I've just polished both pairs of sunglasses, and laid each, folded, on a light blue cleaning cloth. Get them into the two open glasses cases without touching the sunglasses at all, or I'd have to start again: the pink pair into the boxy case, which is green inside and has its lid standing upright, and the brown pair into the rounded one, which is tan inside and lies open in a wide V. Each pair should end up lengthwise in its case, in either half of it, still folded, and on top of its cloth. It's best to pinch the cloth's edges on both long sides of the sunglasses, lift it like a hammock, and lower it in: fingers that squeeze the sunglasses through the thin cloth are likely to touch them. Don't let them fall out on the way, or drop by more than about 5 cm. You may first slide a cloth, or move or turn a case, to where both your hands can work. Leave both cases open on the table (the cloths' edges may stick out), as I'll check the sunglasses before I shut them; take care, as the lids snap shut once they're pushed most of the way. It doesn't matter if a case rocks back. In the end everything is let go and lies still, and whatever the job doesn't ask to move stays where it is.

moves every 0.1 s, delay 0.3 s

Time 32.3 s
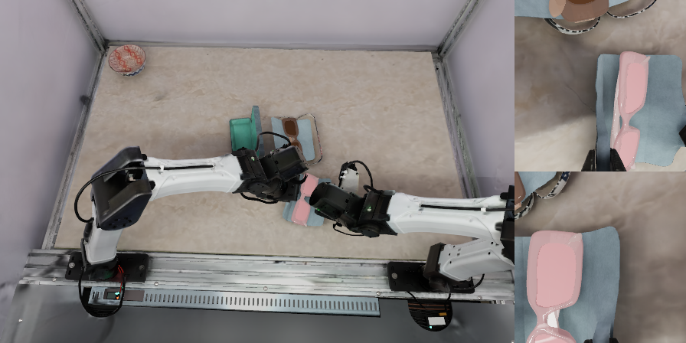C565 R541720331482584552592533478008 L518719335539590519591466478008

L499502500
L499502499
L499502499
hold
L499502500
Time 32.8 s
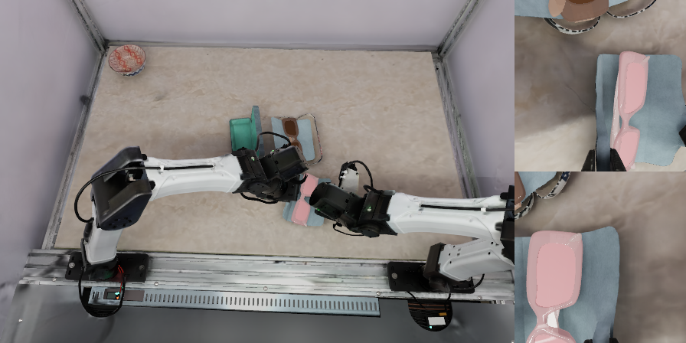C565 R541720331482584552592533478008 L518719335539590519591466478008

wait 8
R495495498 L496496498
R491489497 L493491496499500499493
R482482494500499500492 L485485492499499497493
R476479491 L478477489499498494493
R473482489499497497492 L474467488500496490493
R474486489499497495492 L475460490501494487493
R473490492499494492492 L474464492501492485493
R471493495499493491492 L471472495501489485493
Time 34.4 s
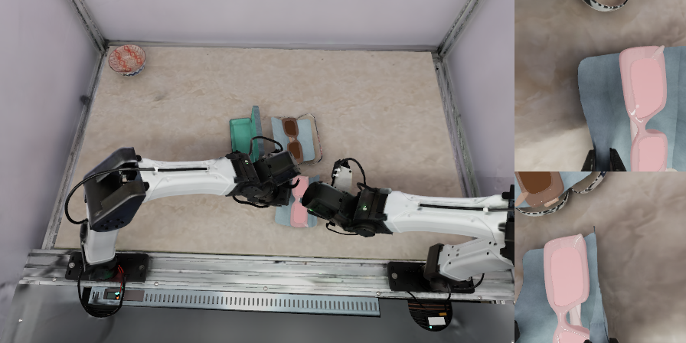C565 R532712329478582552591536482008 L509720331536592517592468479008

R471495499499490491492 L471478497500487485493
R471496501500487491492 L472480499501485485493
R469498502500484491492 L472481501501483486493
R464499501499482492492 L469483502502482487493
R459501509499481493492 L465486511502481490493
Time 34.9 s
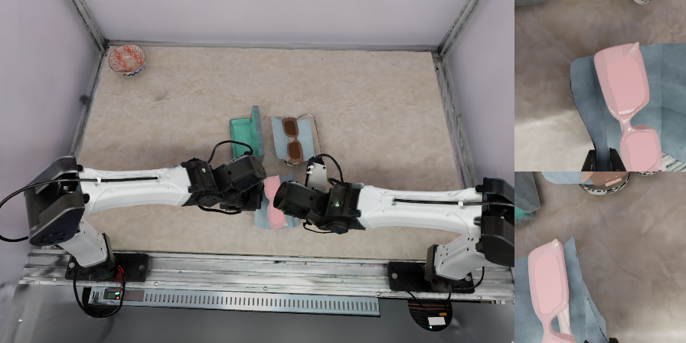C565 R518708329478584550594531489008 L494713327544588520590458489008

R458503515498481495492 L462488519502481493493
R459504525498484496492 L463489533502485495493
R463504535498489497492 L464491541503490496493
R468502543498493498492 L469494548502495497493
R474503545497494498492 L476495549
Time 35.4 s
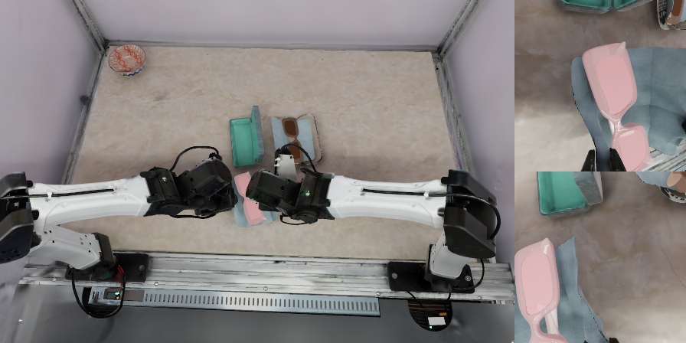C565 R502707334474584547596526507008 L480710329546584529586450507008

R481503548497494498492 L486494552502504498493
R486504550496495497492 L493493555503506498493
R492505552496495497492 L503489560504507497493
R496505553496495498492 L508486563505507497493
R500505549496495498492 L511485561505507496493
